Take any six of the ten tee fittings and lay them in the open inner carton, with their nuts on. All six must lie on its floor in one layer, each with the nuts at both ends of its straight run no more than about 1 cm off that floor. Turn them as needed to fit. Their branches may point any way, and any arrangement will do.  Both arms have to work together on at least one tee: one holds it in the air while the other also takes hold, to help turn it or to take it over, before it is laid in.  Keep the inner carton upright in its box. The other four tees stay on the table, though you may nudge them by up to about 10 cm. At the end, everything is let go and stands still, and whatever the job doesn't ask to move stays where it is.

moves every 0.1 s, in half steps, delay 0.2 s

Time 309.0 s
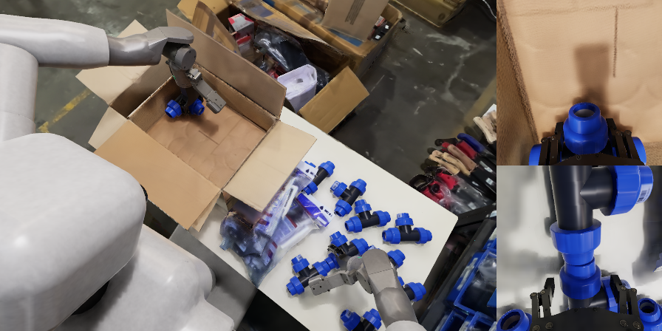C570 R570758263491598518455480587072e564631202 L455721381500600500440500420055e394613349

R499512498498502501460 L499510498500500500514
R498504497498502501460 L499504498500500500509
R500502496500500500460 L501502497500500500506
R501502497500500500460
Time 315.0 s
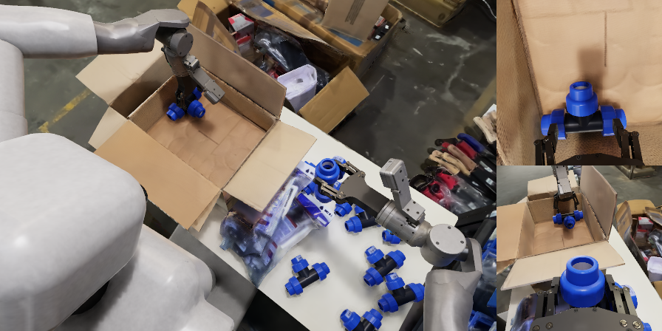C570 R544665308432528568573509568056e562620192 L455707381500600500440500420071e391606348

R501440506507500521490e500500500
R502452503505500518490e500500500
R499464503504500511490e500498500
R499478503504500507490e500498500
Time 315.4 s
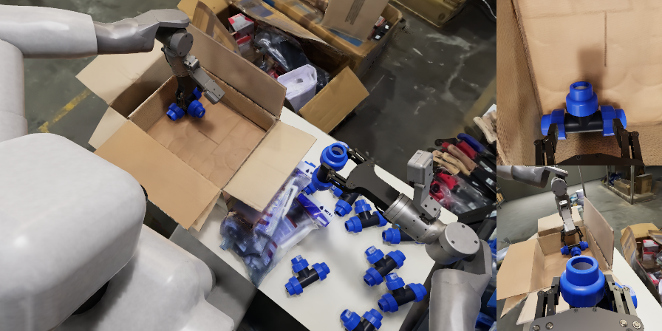C570 R543650310430511571571517568056e562620192 L455707381500600500440500420071e391606348

R500492500e500500500
hold
hold
hold
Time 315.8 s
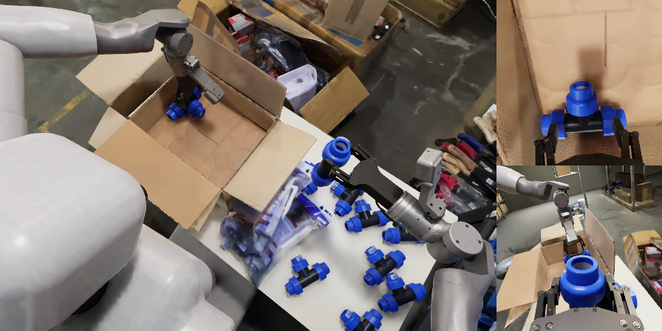C570 R544646310430507571571519568056e562620192 L455707381500600500440500420071e391606348

hold
L518500483493502492500e500504500
L568492438476508474500e499510503
L623472388458518455500e502520503
L655442361449522439500e502526503
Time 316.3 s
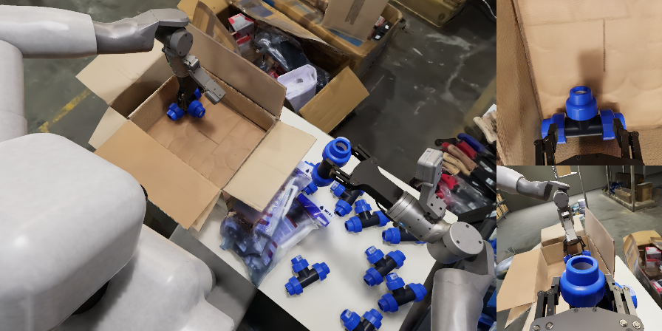C570 R544646310430507571571519568056e562620192 L459707377505600495439499421071e391606348

L656410365450520432500e499526503
L626400394458514439500e497522502
L577426438475508461500e498516501
L528472477491504484500e500508500
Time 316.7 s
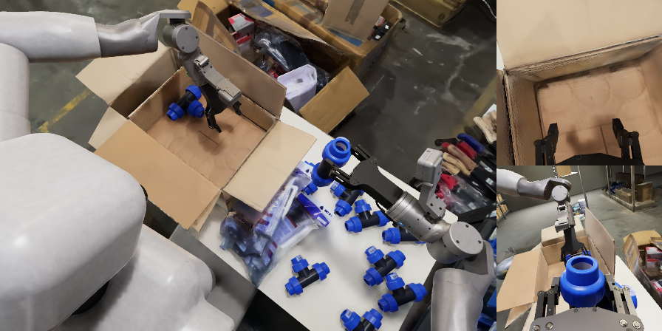C570 R543646310430507571571519568056e562620192 L489692350542581459428502430071e391610348

L506496494
hold
hold
hold
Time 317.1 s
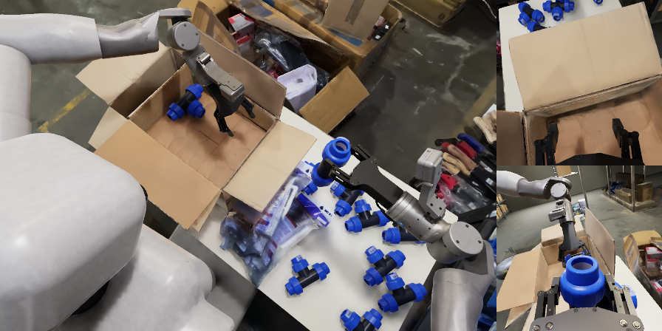C570 R543646310430507571571519568056e562620192 L495685345550572452427506432071e391612349

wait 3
L521498476492500493500e505512501
L573490419470498476500e521542504
L626470361443492457500e537582504
L646444341423482450500e544610496
L633428366416472454500e540620486
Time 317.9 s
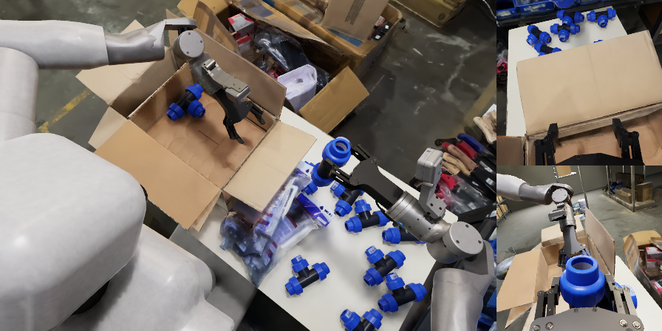C570 R543646310430507571571519568056e562620192 L506683335560557444429505429071e393618349

L603430414425470465500e529608479
L559456457450478480500e517572481
L521484484477492492500e506532490
L504496495
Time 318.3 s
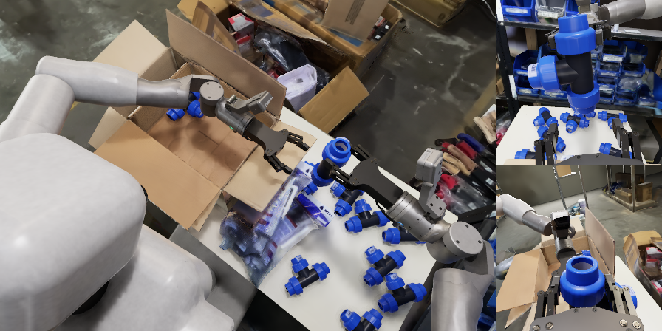C570 R543646310430507571571519568056e562620192 L531669313581504442443483419071e401638347

hold
hold
hold
hold
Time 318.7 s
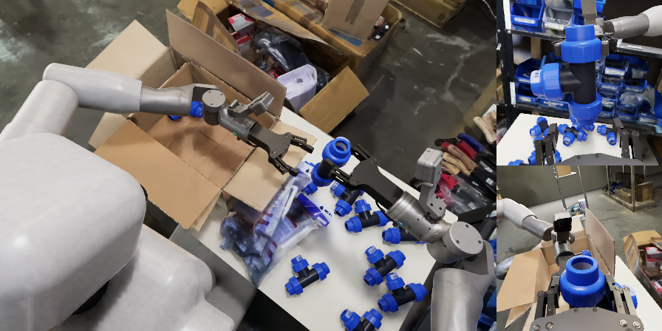C570 R543646310430507571571519568056e562620192 L533668312583498444445479419071e402641346

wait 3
R491500505 L506500494
R483502510 L513498486
R477502513 L518498483499498498500
R479502512 L519500485496498498500
R479502512 L516500484
R481502511 L516500488
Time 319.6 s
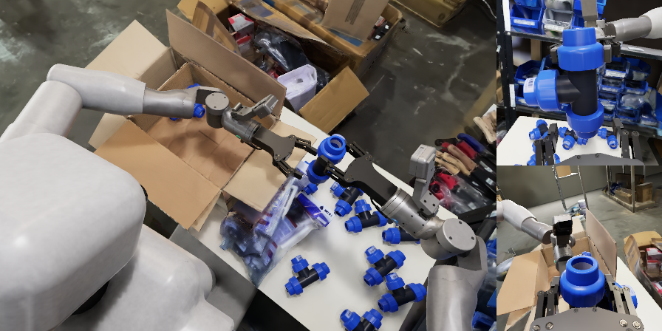C570 R540646312430506571571519568056e562620192 L536667309583497444445479419071e404642345

R486502508 L512500493
R493502504 L505502497500500500460
L503502501501500502460
L501502502501500502460
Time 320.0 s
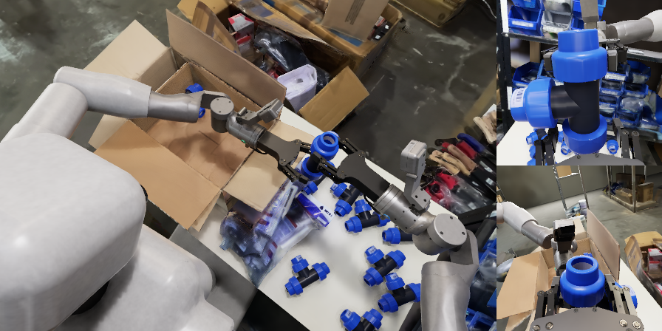C570 R538647314430506571571519568056e563621193 L538667307583496444445479419060e406643345

L500500500500500500460
L500500500500500500460
L500500500500500500460
R500500500499500498517
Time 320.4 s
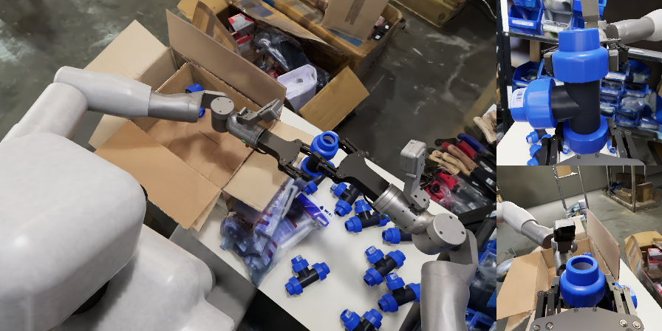C570 R538647314430506571571519568056e563621193 L538667307583497444445479419055e406643345

R500500500500500500517
R499500498500500500515
hold
hold
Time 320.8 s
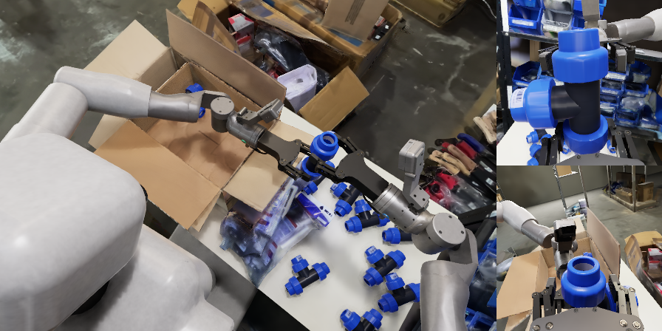C570 R537647314430507571571519568069e563621193 L538667307583497444445478419055e406643345

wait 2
R507494496 L496496505
R511488491 L492490509
R515484489 L487486514
R514482488 L487484514
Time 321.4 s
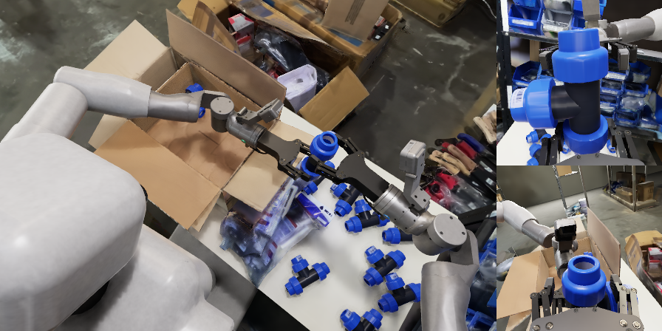C570 R538646313430507571571520568072e562620192 L538667308583497444445478420055e405643345

R512482489 L487484514
R513482490 L489484513
R513482490 L489484513
R515482489 L488486511
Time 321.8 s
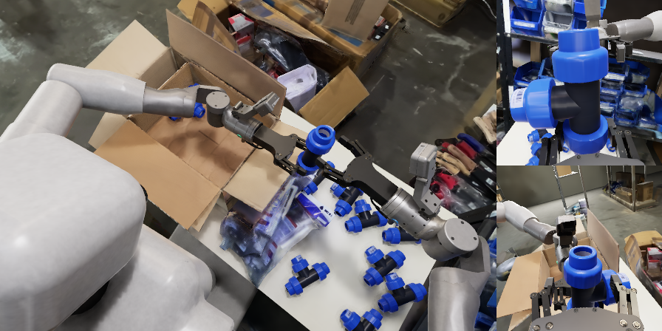C570 R540644311430507571571520568072e562619191 L536665310583497444445478419055e403641346

R509488492 L492490509
R503494498 L498494504
L498496501
hold
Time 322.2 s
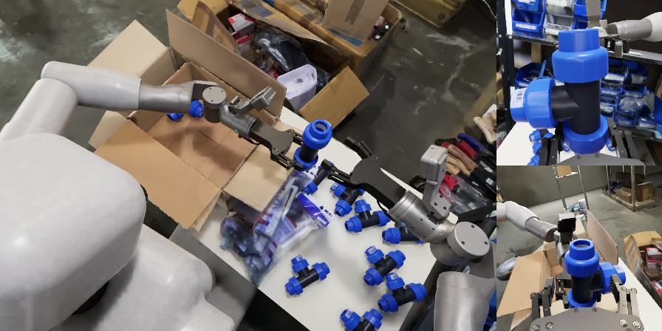C570 R542641309430507571571519568072e561618190 L534663312583497444445478419055e401640346

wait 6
L490510503507504505490e497490502
L461540516527512519490e483462510
L421576547549518537490e466430517
L379594594560518553490e451404514
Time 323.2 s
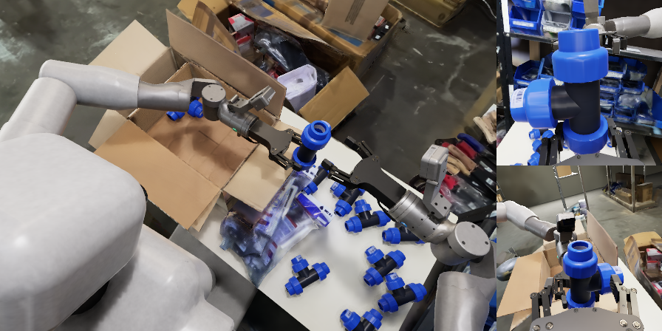C570 R542641309430507571571519568072e561618190 L530667313580506440442482420055e398635347

L344586642564512565490e439394507
L326560671559500568490e431396496
L329526672549488562490e432410486
L353502642537482548490e442432483
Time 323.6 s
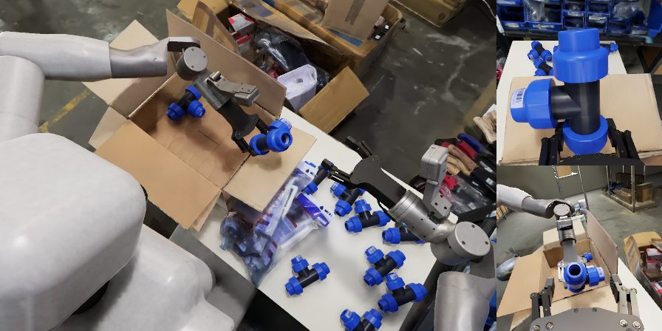C570 R542641309430507571571519568072e561618190 L504684333561557445440489421055e390621349

L406490586520486528490e463460487
L463492532507494512490e485484495
L492500507
hold
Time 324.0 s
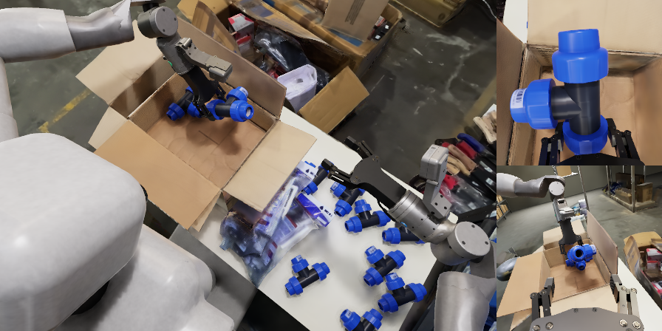C570 R542641309430507571571519568072e561618190 L479685357544583465450490414055e380608346

hold
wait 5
L500520500505504509490e516500504
L501562497520510530490e557498511
L505598497538518550490e604500517
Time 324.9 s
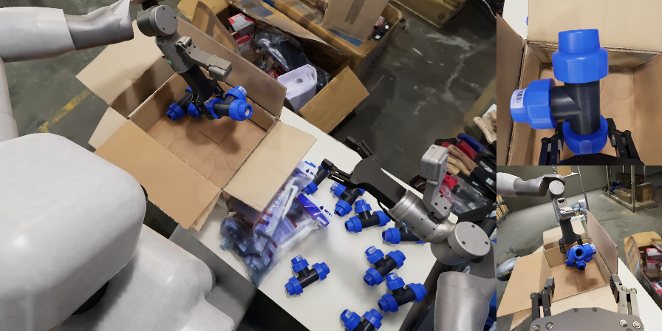C570 R542641309430507571571519568072e561618190 L478686357542584466450490414055e382608346

L514602501550522555490e629504512
L521578504548522544490e623508501
L520544502534516527490e583506496
L512516500515506510490e535504496
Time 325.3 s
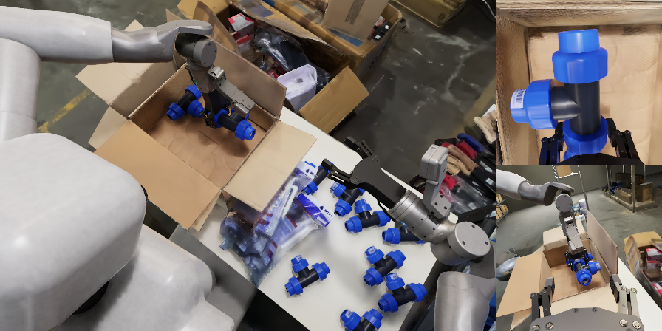C570 R542641309430507571571519568072e561618190 L479703359509599490443497418055e399608349

L503504501
hold
hold
hold
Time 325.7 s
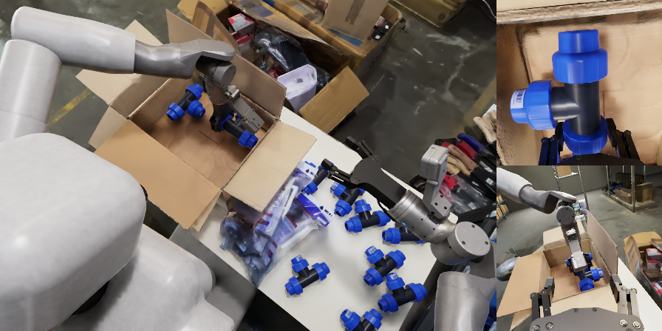C570 R542641309430507571571519568072e561618190 L481707359501600501439501421055e409609348

R504502502498502501500e500500500
R513510511497508502500e500500500
R525522520492516507500e500500500
R535538526487522510500e500502500
R549556530483530510500e500502500
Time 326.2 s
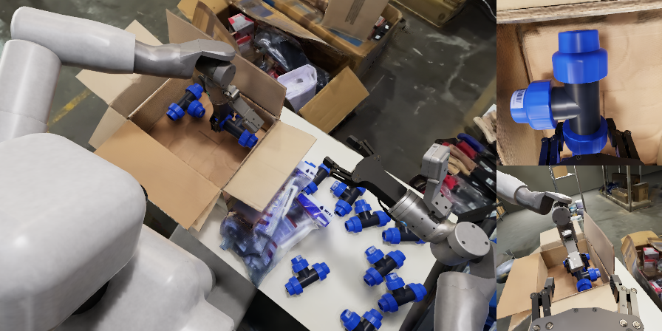C570 R544642311433507574573521565072e561618189 L481707360501600501439501421055e408609348

R561574530477536513500e500502500
R568592526471540514500e500502500
R575610515468542513500e500504500
R579626501463544512500e500504500
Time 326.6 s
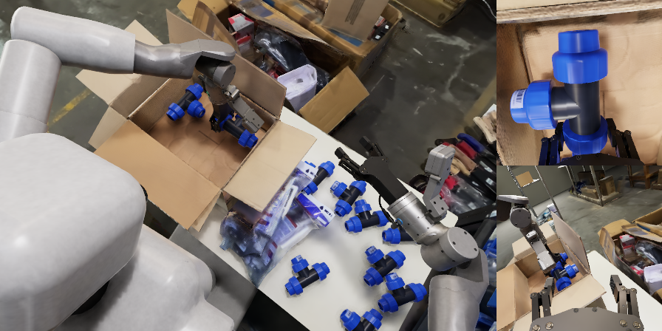C570 R555653317451513586584534543072e561618189 L481707360501600501439501421055e408609348

R582644486459546512500e500504500
R580656466456548511500e501504502
R575668441450546510500e500502500
R564670418448544509500e500502500
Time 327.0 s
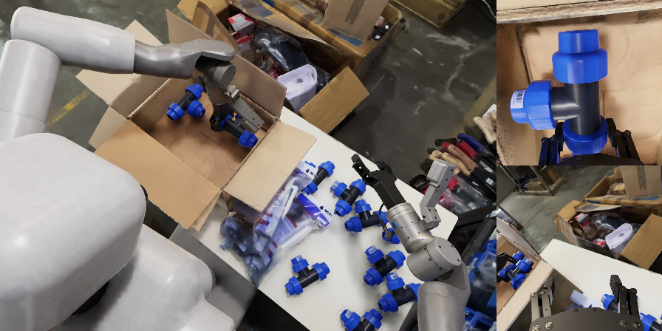C570 R573678317480533592588548502072e561619189 L481707360501600501439501421055e408609348

R555666399446542506500e500504500
R544660380445538504500e500504500
R530648368446534506500e500504500
R519634356447532505500e500502500
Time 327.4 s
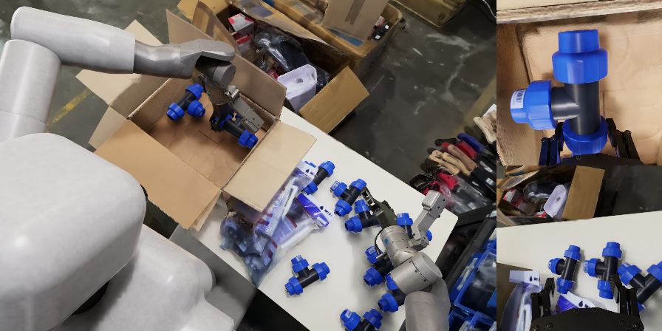C570 R587711300506565576579543456072e561620189 L481707360501600501439501421055e408609348

R511616353448526502500e500502500
R501596357451522503500e500502500
R498574368457520501500e500502500
R493560382462516501500e500502500
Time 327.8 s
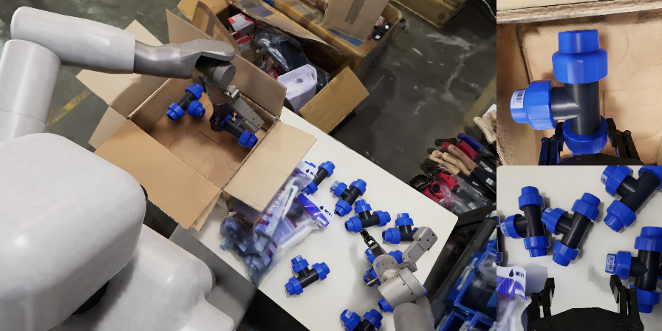C570 R592736271518588543564523427072e561620189 L481707360501600501439501421055e408609348

R490544402469510502500e500502500
R491532427478506501500e500502500
R494520453487504501500e500502500
R496510477494502501500e501500502
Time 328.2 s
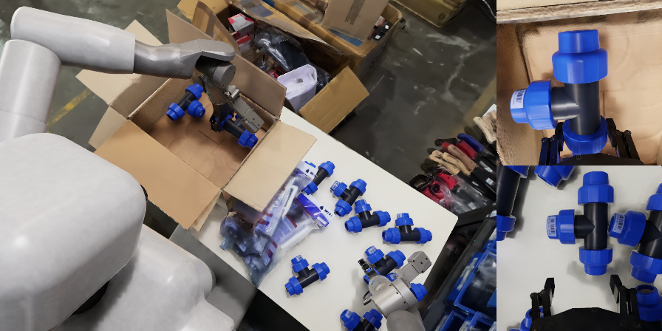C570 R591746250521596519556504417072e561620189 L481707360501600501439501421055e408609348

R497504490
hold
hold
R500504496
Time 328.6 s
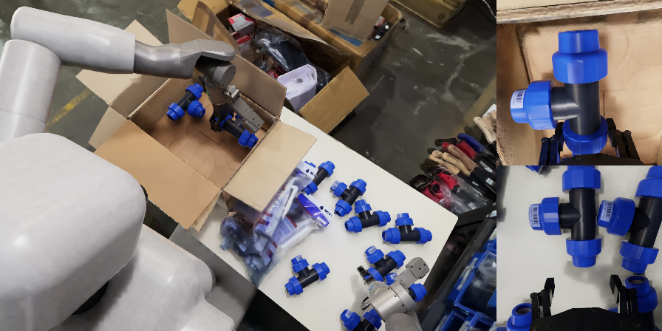C570 R591748246521597515555501417072e561620189 L481707360501600501439501421055e408609348

R500504496
hold
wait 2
R502506499500500500483 L507506496
R506512499500500500483 L515512494
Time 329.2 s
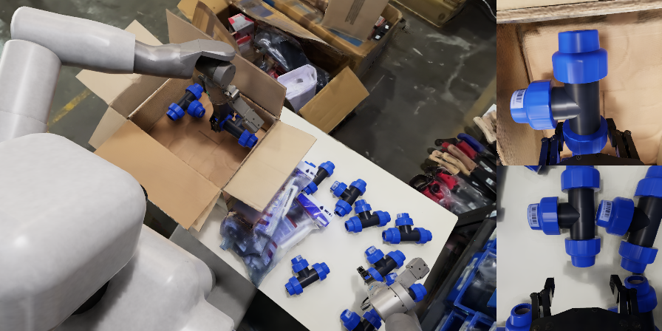C570 R591748245521597514555501417072e561620189 L481707360501600501439501421055e409609348

R506514499500500500489 L514518492
R504516500 L510520494
R503518501 L504522495
R503518501 L503524498
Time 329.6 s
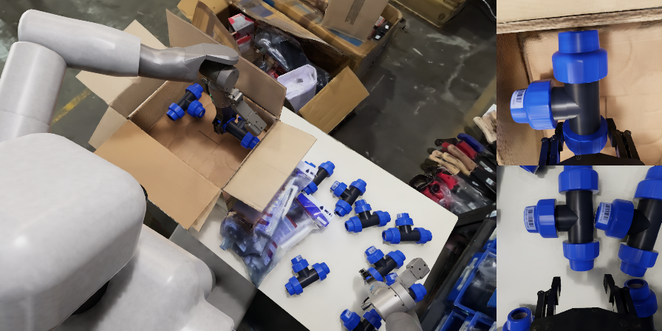C570 R592750245521597514555500416056e561622190 L483710359501600501439502421055e411611348

R503516501 L503526498
R503516501 L502526499
R503518501 L499526498
R503518501 L499524498
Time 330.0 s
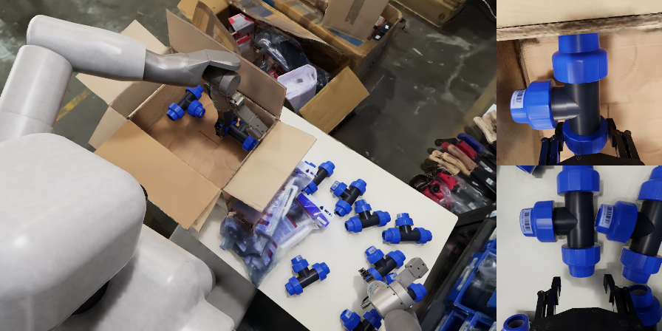C570 R593754246521597514555500417056e562624193 L484715358501600501439502421055e412614348

R503518501 L501526497
R501518502 L502526499
R501518502 L500526500
R501518502 L500526500
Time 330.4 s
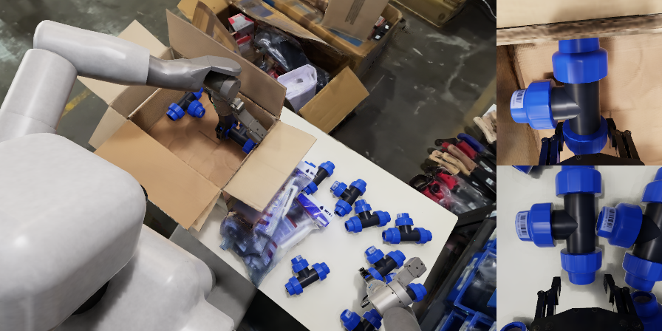C570 R594757246521597514555500417056e563626195 L484719358501600501439502421055e413617348

R503518501 L500520500
R503518501 L499514498
R502510499500498500460 L500508500497500499514
R499504498500498500460 L500504500497500499509
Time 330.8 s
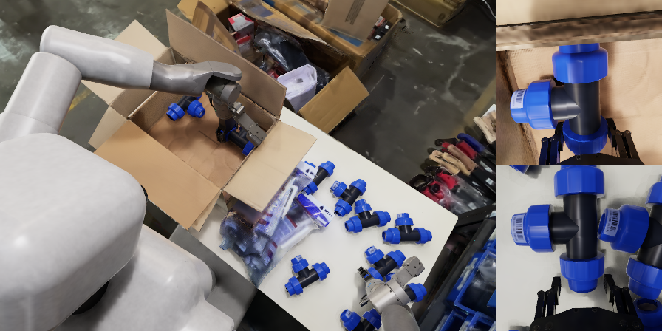C570 R594760247521597514555500417056e563628197 L484723358501600501439501421055e414619348

R499502498500500500460 L500500500500500500507
R499502498500500500463
R499500498500500500463
R499500498500500500463
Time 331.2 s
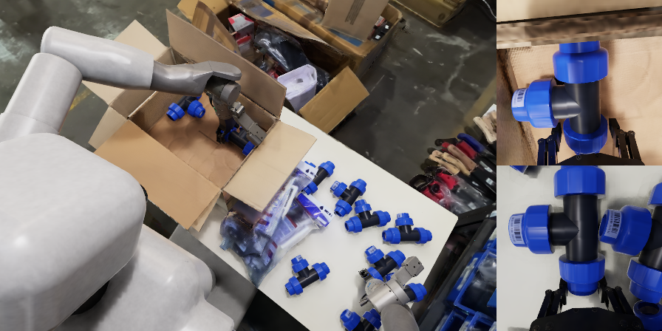C570 R594761247521597514555500417038e563628197 L484724358502600500439501421063e414620348

R499492498 L500492500
R499480498 L499482498
R503472501 L500476500
R507470508 L500474500
R508470509 L500476500
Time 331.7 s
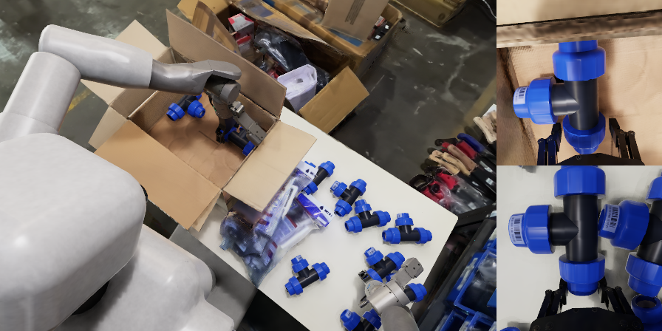C570 R593759246520597514555500417038e563627196 L484722358501600500439501421063e413619348

R505470509 L500476500
R505468509 L500476500
R505468509 L500474500
R507468508 L500474500500500500510
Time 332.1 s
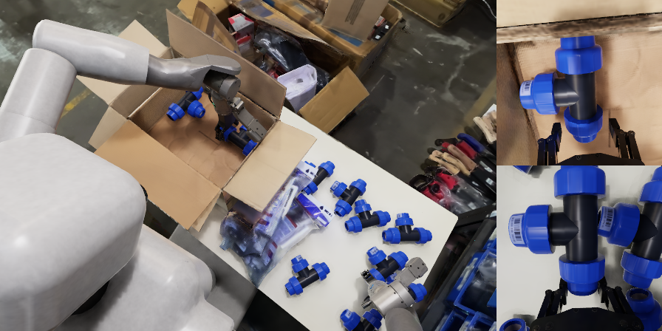C570 R593754246520597513555500417038e562624193 L484717358501600500439501421063e412616348

R507470508 L500474500500500500510
R507470508 L498476501500500500506
R505468509 L500476500
R505468509 L500476500
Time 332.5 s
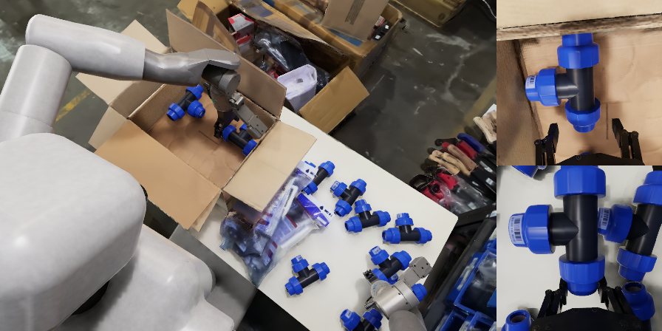C570 R593749246520597513555500417038e561621190 L484712358501600500439501421071e411613348

R505468509 L500476500
R507478508 L500484500
R507490508 L500494500
R504494507
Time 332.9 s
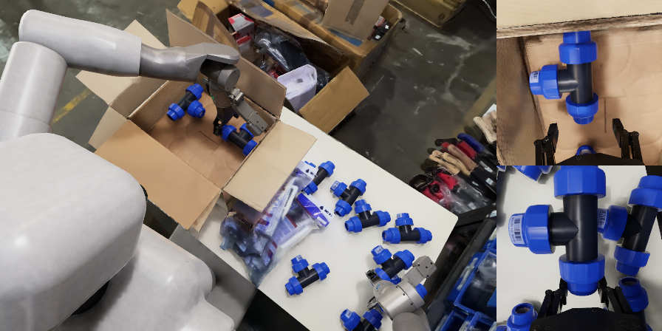C570 R594745246520597514555500417038e560619188 L484708358501600500439501421071e411611348

R503494505
R503494505
R506494506
R505496504
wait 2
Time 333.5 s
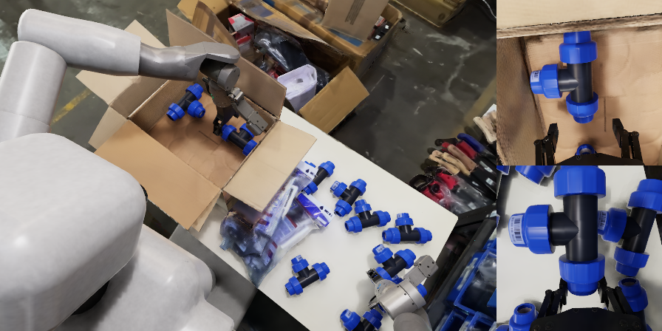C570 R594744246521597514555500417038e560619188 L484708358501600500439501421071e411610348

hold
R494498510502500503490e501500502
R477494536510496510490e501502502
R451486572520492519490e502504503
R425472603529490527490e502504503
R403452624539488535490e502506503
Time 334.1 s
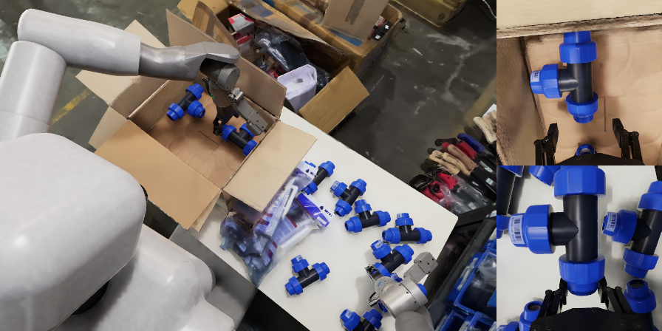C570 R591742252516597519557507418038e560619188 L484708358501600500439501421071e411610348

R389428637544484541490e502508503
R378402641547482547490e503510505
R371376638552482551490e503510505
R375354624552482551490e502510503
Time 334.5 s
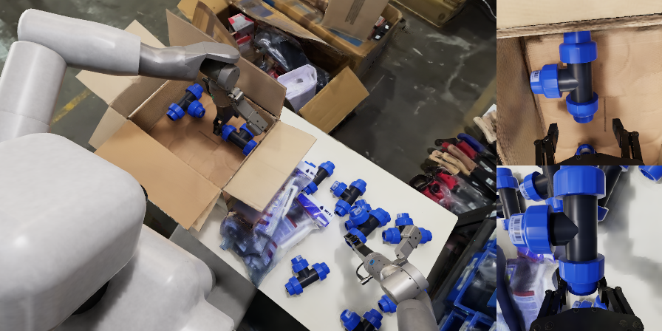C570 R571730278488588547557545431038e561620188 L484708358501600500439501421071e411610348

R385338605552482551490e502512503
R398328584549484550490e501512502
R414332559545484546490e501510502
R431344540540484542490e501510502
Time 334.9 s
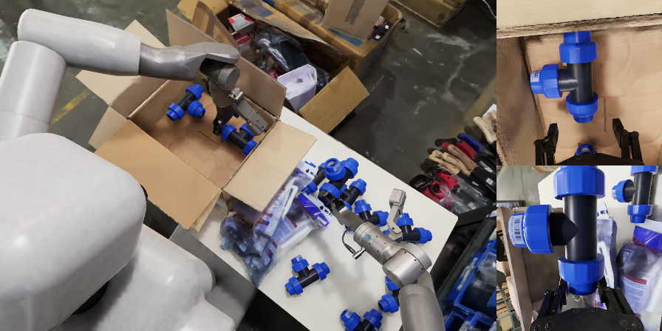C570 R547698302453553571539584463038e561621189 L484708358501600500439501421071e411610348

R447366524531488535490e501508502
R466398513524492526490e500506500
R479440503514494517490e500504500
R489478501505498509490e501504502
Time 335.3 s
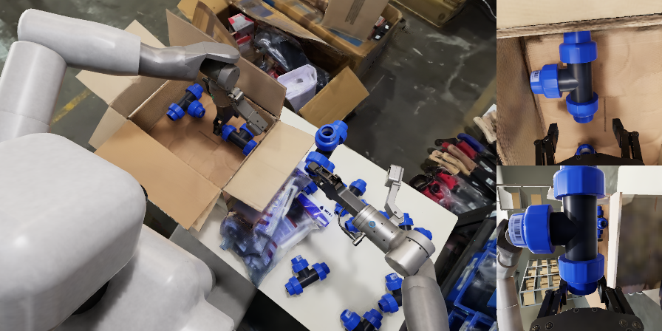C570 R535668310436519575517598490038e561623189 L484708358501600500439501421071e411610348

R494496501
R496500500
hold
hold
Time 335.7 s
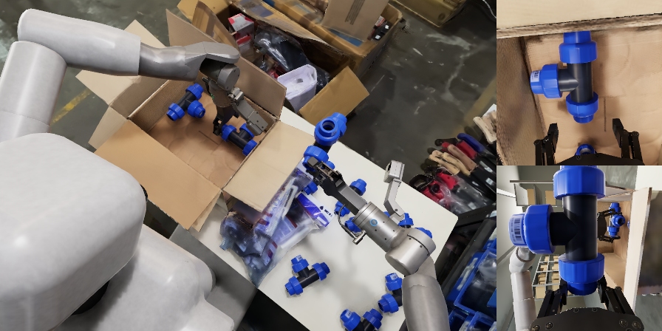C570 R533663310434513574512599494038e561623189 L484708358501600500439501421071e410610348

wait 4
L506496487492498493500e489504501
L526480460467496475500e458514508
L549446440446494450500e423526510
L563402448438488432500e397532506
L562364476445484423500e392532497
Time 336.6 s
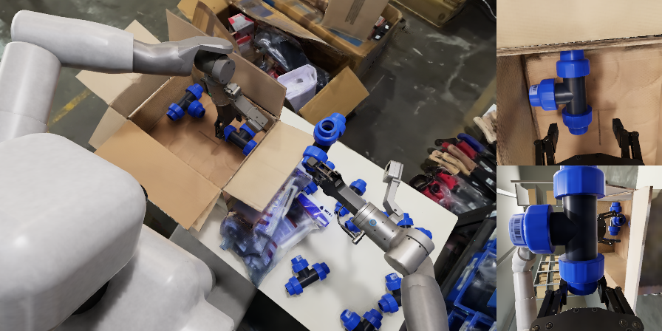C570 R533663310434512574512599494038e561623189 L488704352514598484440496420071e405612348

L545358506458482430500e405528492
L523396517475486452500e437518490
L507458512492494482500e474508494
L501494502
